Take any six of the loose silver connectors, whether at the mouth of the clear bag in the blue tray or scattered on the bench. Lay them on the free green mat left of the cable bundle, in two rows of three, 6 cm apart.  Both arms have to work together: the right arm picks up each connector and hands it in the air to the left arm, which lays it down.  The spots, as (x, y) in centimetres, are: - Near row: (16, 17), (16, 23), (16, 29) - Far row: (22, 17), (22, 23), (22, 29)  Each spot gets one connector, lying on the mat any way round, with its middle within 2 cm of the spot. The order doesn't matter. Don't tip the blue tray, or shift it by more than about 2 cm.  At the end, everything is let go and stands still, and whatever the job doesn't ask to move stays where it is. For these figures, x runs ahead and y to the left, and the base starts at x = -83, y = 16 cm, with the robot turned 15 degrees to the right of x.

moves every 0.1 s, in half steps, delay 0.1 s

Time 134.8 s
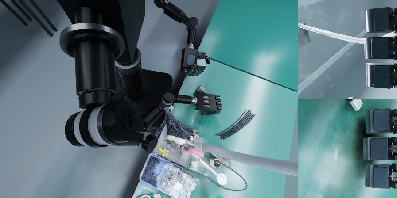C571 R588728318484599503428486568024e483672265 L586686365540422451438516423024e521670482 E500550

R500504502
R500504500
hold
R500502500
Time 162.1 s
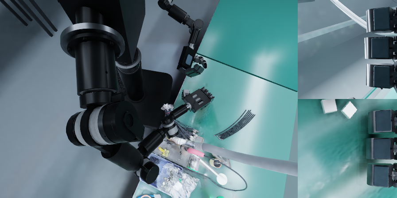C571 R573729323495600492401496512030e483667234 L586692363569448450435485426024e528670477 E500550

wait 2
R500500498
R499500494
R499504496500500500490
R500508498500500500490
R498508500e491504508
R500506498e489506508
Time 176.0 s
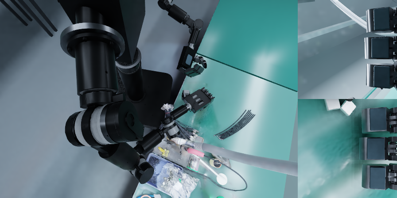C571 R574728322496599491401498517019e477669239 L586692363569448450435485426024e528670477 E500550

R494502501503512504500
R500502498500512502500
R502500500502510500500
R498502500
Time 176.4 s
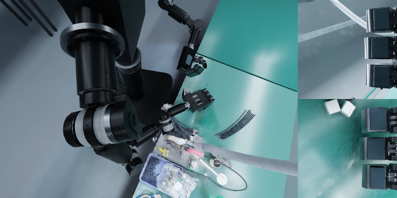C571 R573728322494600493403496524019e470671246 L586692363569448449435485426024e528670477 E500550

R498504498
R500504498
hold
hold
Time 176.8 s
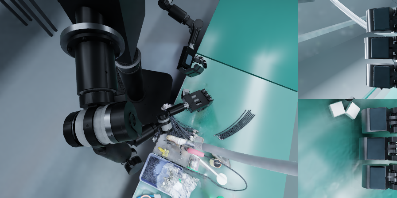C571 R573729322494600493403496525019e469671247 L586692363569448449435485426024e528670477 E500550

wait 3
R500502500
R502504500
R502506498498500500500
hold
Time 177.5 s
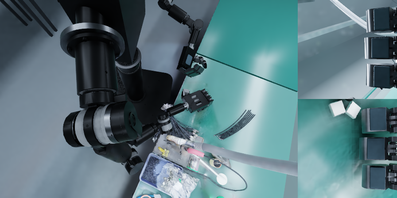C571 R573730321494600493403496525019e469671247 L586692363569448449435485426024e528670477 E500550

R502502500
R504502499500502500500
R502502498
R502502500500504502500
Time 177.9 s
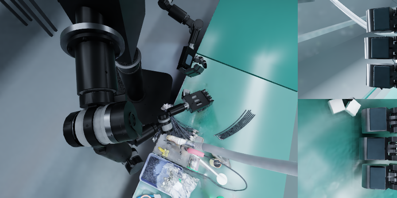C571 R574730321494600492404496526019e470671248 L586692363569448449435485426024e528670477 E500550

R504502499
R504500499500504500500
hold
R502502502
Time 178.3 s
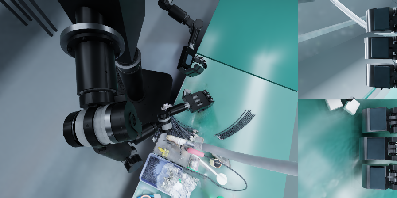C571 R574730321493599492404496529019e469672249 L586692363569448449435485426024e528670477 E500550

R504502499
hold
hold
R500502500
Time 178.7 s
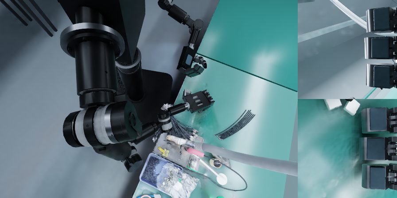C571 R575730321493600493404496529019e469672249 L586692363569448449435485426024e528670477 E500550

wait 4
R502500502
R504500501
R504498501
R502498502
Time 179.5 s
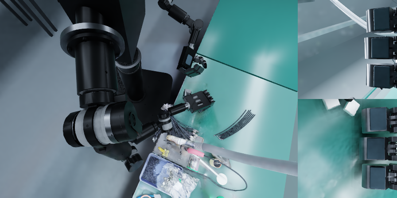C571 R575730321493600493404496529019e469672250 L586692363569448449435485426024e528670477 E500550

R504500501
R504500501
R504500501
R504500501
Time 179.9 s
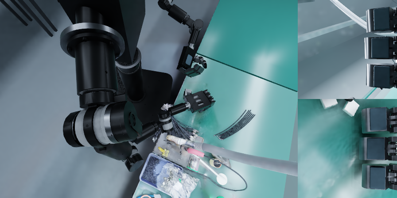C571 R576730321493599492404496529019e470672250 L586692363569448449435485426024e528670477 E500550

R507500503
R505500503
R504500501
R504500501
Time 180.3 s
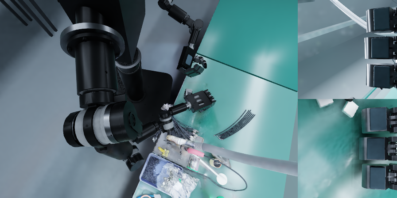C571 R577730321493599492404496529019e471672250 L586692363569448449435485426024e528670477 E500550

hold
hold
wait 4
R498500500502500500500
R496498501
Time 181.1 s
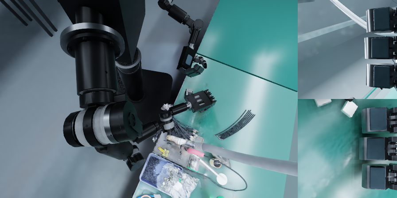C571 R577730322493600493404496529019e471672250 L586692363569448449435485426024e528670477 E500550

R496498501
R496500501
R496500499
R495500497
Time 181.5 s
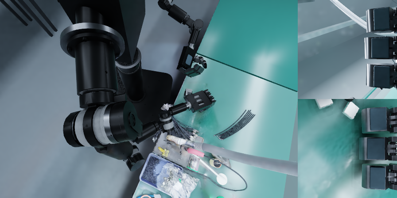C571 R577730321494600493404496529019e471672250 L586692363569448449435485426024e528670477 E500550

R497500496
R497500496
R497500496
R499500496
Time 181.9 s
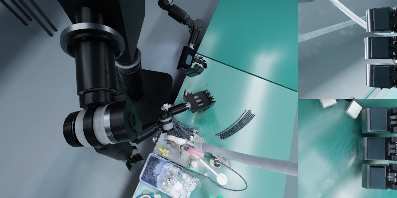C571 R576730321493600493404496529019e470672249 L586692363569448449435485426024e528670477 E500550

R499500494
R499500494
R499502496
R497502496
